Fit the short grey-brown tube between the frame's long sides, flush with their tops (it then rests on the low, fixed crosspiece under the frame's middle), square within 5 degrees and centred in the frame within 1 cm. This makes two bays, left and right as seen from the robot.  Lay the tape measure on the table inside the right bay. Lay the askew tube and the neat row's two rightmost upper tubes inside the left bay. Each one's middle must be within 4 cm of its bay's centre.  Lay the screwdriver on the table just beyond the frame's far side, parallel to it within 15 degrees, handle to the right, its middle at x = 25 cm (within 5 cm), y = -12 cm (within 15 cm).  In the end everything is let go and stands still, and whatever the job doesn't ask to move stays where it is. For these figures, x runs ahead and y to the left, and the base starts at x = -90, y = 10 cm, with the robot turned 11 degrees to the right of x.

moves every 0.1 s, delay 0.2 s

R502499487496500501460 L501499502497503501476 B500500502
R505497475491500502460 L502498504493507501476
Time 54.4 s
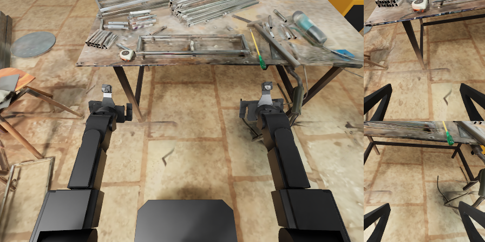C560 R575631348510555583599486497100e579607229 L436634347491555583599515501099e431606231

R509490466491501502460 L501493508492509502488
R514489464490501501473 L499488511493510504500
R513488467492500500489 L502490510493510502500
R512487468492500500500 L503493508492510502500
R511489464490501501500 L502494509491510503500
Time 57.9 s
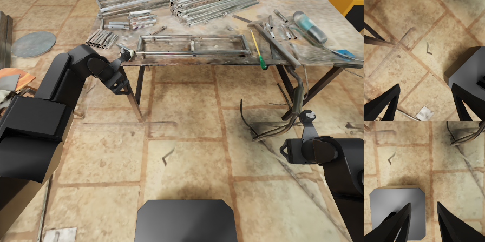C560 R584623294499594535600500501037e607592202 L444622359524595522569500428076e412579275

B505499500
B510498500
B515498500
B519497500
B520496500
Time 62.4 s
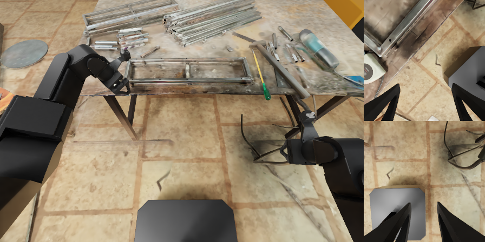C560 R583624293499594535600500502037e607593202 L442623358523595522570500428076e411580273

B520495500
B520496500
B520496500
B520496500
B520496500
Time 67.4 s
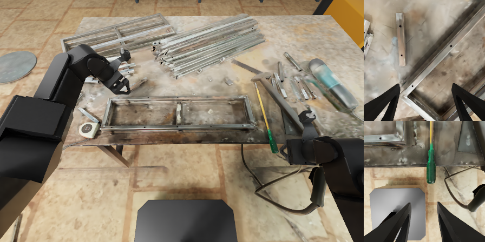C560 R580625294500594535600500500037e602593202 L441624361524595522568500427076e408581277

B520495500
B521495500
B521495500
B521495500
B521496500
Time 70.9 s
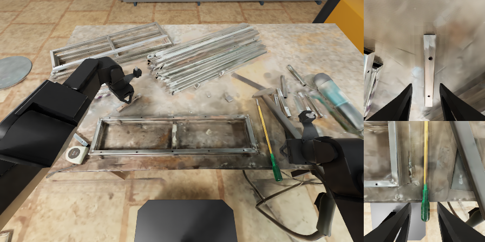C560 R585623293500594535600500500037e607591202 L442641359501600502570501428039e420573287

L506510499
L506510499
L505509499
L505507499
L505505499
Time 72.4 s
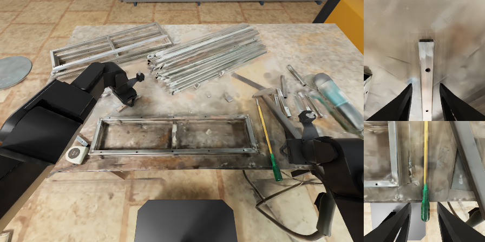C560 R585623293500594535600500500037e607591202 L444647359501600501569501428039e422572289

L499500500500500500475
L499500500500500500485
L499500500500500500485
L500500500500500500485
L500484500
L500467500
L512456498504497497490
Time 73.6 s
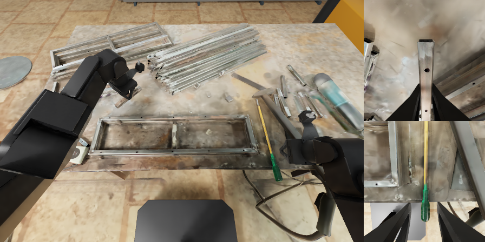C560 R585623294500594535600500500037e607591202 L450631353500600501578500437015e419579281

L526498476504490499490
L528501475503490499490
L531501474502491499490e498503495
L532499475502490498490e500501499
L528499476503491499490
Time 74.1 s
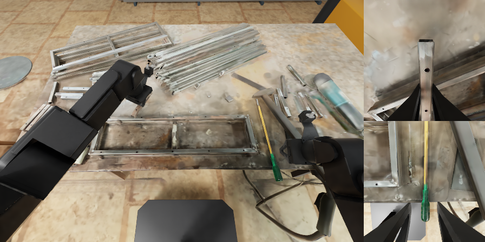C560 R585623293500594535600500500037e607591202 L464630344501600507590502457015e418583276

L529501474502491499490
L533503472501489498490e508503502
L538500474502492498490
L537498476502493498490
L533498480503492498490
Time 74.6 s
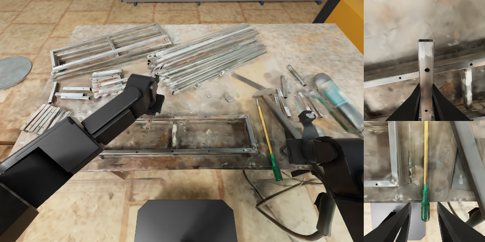C560 R585623293500594535600500500037e607591202 L476631332500599510598503479015e420584275

L529499481502494498490
L524498485502495498490e511498510
L515498491e505493512
L513497495501499499490
L510497496501497499490
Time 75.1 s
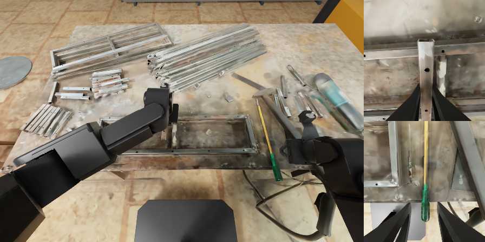C560 R585623293500594535600500500037e607591202 L487631323500599513600501494015e426585278

L513500493501498499490
L514501492e506493511
L512501492500499499490e504489514
L507498497
L507497500502498499490
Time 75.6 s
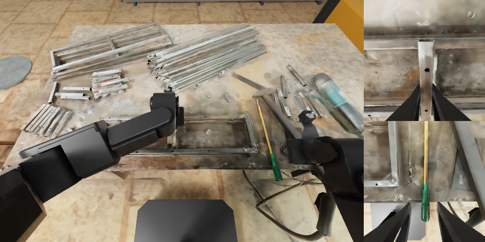C560 R585623293500594535600500500037e607591202 L492632320500599513600500499015e428583281

L507500496
L508500496e504494509
L507499497e503493509
L503496501
L501496503
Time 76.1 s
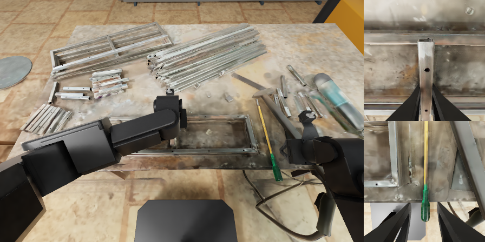C560 R585623293500594535600500500037e607591202 L494633318500599513600500501015e429581284

L501497501
L501498501
L501498501
L500498501
hold
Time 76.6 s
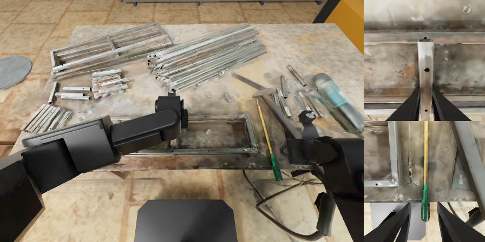C560 R585623293500594535600500500037e607591202 L494632318500599514600500500015e430580285

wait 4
L501504502
L501508503500501501490
L500512501e503498503
L501516498e504499503
L500513497
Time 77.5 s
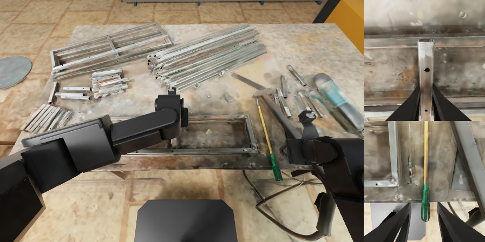C560 R585623293500594535600500500037e607591202 L495632320501599516600499499015e430580285

L500513496
L501512492
L502512489
L502510487
L502510485e501500501
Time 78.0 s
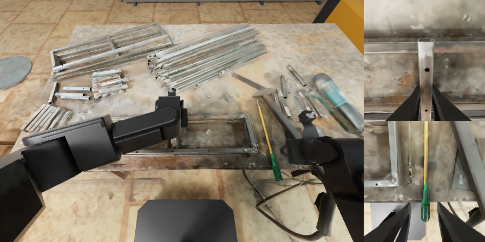C560 R585623293500594535600500500037e607591202 L494635321500598517600500500015e430580286

L502508486497500501490e502498503
L501506488497502501490
L501502496498501500490
L500503496496501500490
L501504496495501501490
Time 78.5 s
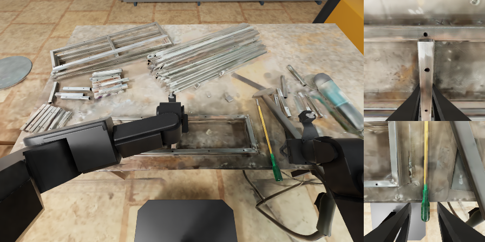C560 R585623293500594535600500500037e607591202 L494638317500599514600500501015e430580286

L499505496495500501490
L499506496495500501490
L499507495495500501490e501494507
L500507496495500501490e502493508
L498505497496501502490
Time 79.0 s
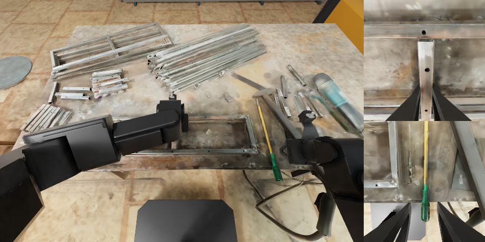C560 R585623293500594535600500500037e607591202 L495638316501600508600499500015e430579287

L498508496495500501490
L499509496495500501490
L499508499496500501490
L500506501e503495506
L501505502e503494507
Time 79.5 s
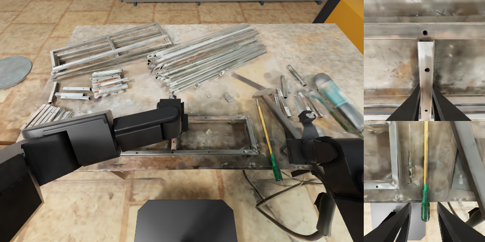C560 R585623293500594535600500500037e607591202 L494639316500600502600500500016e431577289

L500504505
L499507502
L500508500
L500507499
L500507498
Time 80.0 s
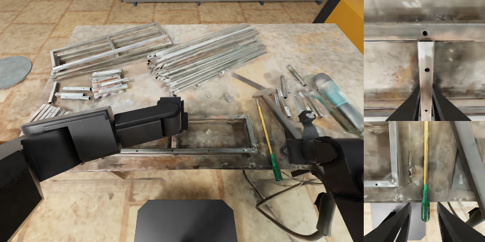C560 R585623293500594535600500500037e607591202 L495640317500600502600500499016e431575290

L500506497
L501506496
L501506496
L501506496
L501504496
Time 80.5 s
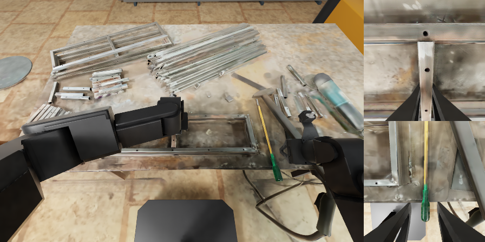C560 R585623293500594535600500500037e607591202 L494640318500600502600500499016e431575290

L500503497
L500502498
L500501499
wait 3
L501501499500500500540
L500501499500500500540
L500500499500500500540
L499500500500500500536
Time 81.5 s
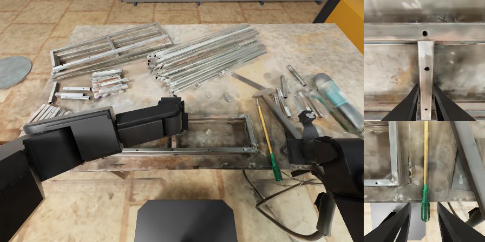C560 R585623293500594535600500500037e607591202 L495641318500600501600500500031e432576290

L499500500500500500522
L499500500500500500510
hold
hold
hold
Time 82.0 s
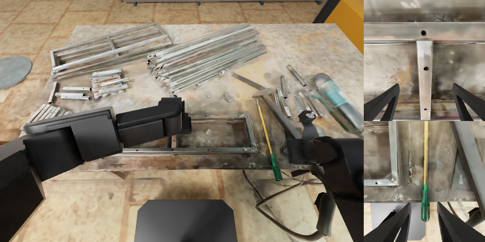C560 R585623293500594535600500500037e607591202 L495641318500600501600500499077e431575291

L498483500
L497467499
L485466501503502499500
L471475503505502499500
L460487495503501500500
L473493494
L477495493502502500500e475490493
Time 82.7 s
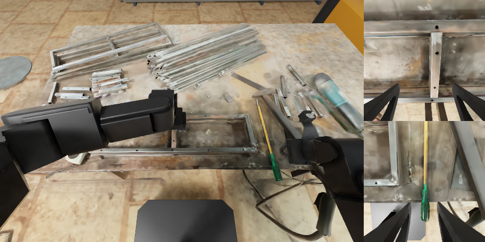C560 R585623293500594535600500500037e607591202 L490631317500600501600500499077e426570293

L473497492502503499500e471490489
L461496491502502500500
L468497496
L474497493501501499500
L474496493502503498500
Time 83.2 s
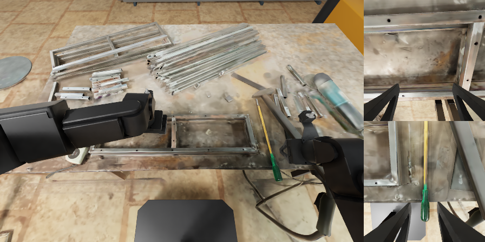C560 R585623293500594535600500500037e607591202 L474629314499600505600501496077e411565288

L461496491503501499500
L469498494
L474497493
L473496494502502499500
L461495493503501500500
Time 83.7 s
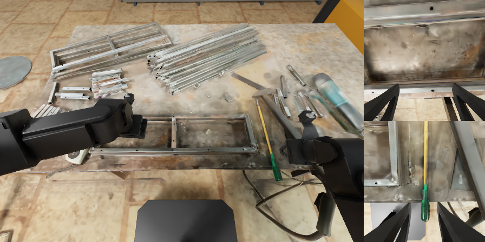C560 R585623294500594535600500500037e607591202 L458629311500600507600501493077e396560277

L468497494
L473497495502500500500
L473496494503502498500
L460496491
L466496495501499501500
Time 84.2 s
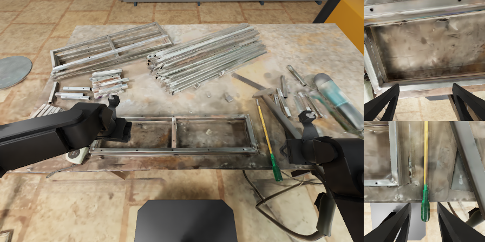C560 R585623293500594535600500500037e607591202 L446628308502599511599499489077e386555268

L472496497502500501500
L471497496503501500500
L457497492502500501500
L465497495e486484476
L467497497502499501500e488486478
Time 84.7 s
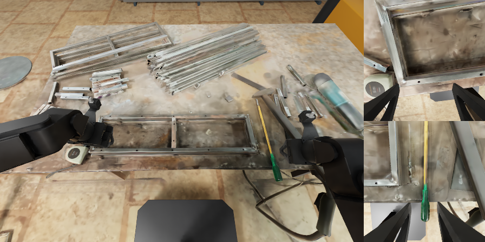C560 R585623293500594535600500500037e607591202 L433628305503599513599498486077e378548259

L470499498503501500500
L460497495502499502500
L462497498502498503500
L477498499
L483499499
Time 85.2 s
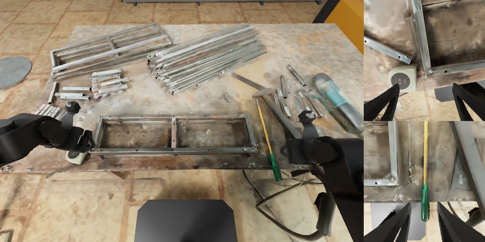C560 R585623293500594535600500500037e607591202 L417626302504599516599498484077e371538248

L484498500502500501500
L481498499
L482498499
L486499500
L486499500
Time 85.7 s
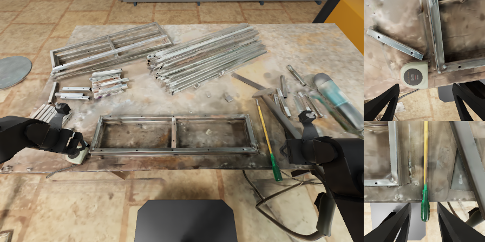C560 R585623293500594535600500500037e607591202 L411626301504598517598499483077e369534245

L486498500501499501500
L485498500
L488498501
L491499501
L494498502
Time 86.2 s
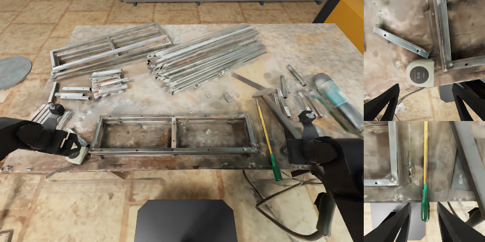C560 R585623293500594535600500500037e607591202 L408626300504598518598499482077e369532244

L494498501
L494498502
L494498502
L496499501
L498500500
hold
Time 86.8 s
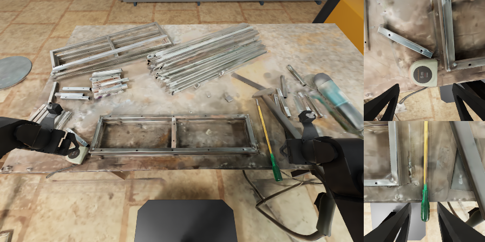C560 R585623293500594535600500500037e607591202 L407626301503598518599500483077e369532243

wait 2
L497512497
L496523495
L497522493
L503522495
L506521497
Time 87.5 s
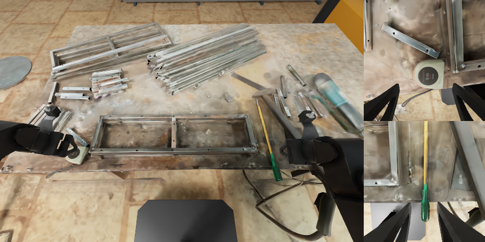C560 R585623293500594535600500500037e607591202 L403629300502598520599501485077e369532243

L505522496
L504518496
L504515497
L505514497
L506513498
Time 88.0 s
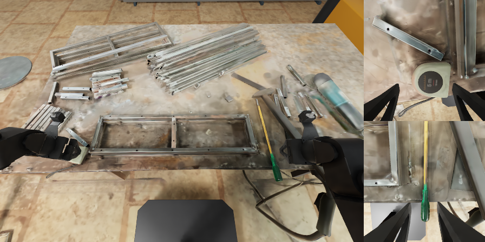C560 R585623293500594535600500500038e607591202 L403636300502598519599501485077e370537244

L507513498
L506513498
L506513497
L506510496
L506510496
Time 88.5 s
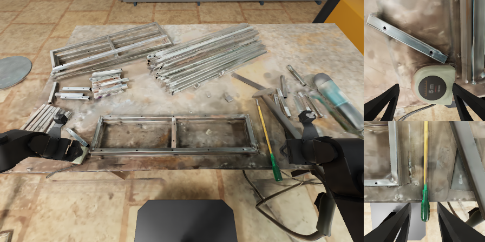C560 R585623294500594535600500500038e607591202 L403639300502598520599501485077e370539245

L507510496
L507510496
L507510496
L507510496
L506510496
L506510496
L508504497499502499500
L510498498499503500500
L509499499
L508500499
L508504499
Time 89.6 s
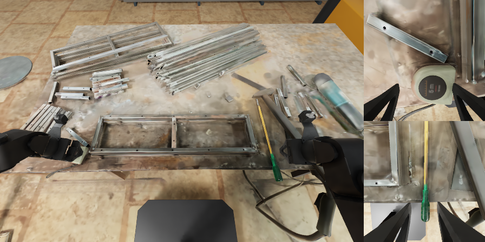C560 R585623293500594535600500500038e607591202 L403639300502598519599501485077e370539245

L508507499
L508507500
L509508500
L509511500
L509511499
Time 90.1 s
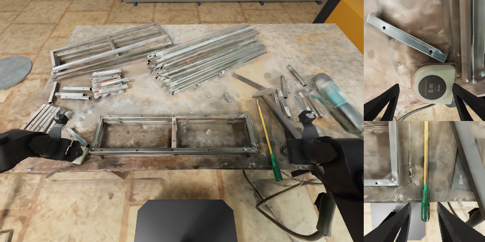C560 R585623293500594535600500500038e607591202 L403639300502598519599501484077e370539245

L509510499
L509510498
L509510498
L509510498
L509510498
L509510498
L509510498
L509503498
L509496498
L509492498
L508490500
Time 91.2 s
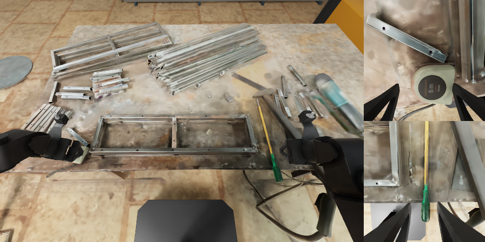C560 R585623293500594535600500500038e607591202 L403639300503598520599501484077e370539245

L506493500
L505495502
L506497502
L506497502
L506497502
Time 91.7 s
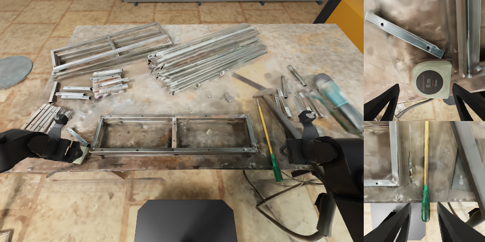C560 R585623293500594535600500500038e607591202 L404638299502598518599501483077e370538245

L506497502
L504498503
L502499501
hold
hold
hold
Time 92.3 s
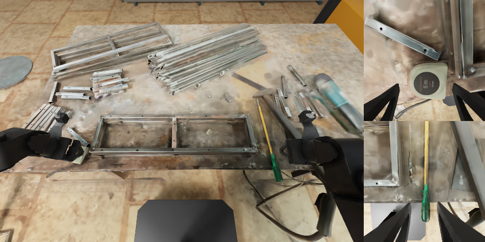C560 R585623293500594535600500500038e607591202 L405637300503598519598500483077e370538245

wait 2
L500504500
L500508500
L500511500
L500512500
L501511499
L500511499
L499512499
L499512499
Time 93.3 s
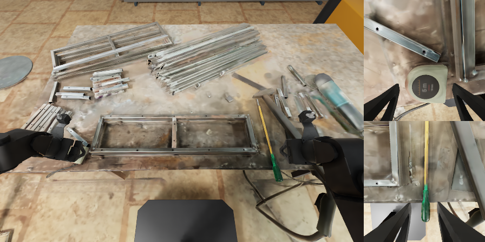C560 R585623293500594535600500500038e607591202 L405639300503598519598500483077e371539246

L500509498
L500507497
L500506497
L500506497
L501505497
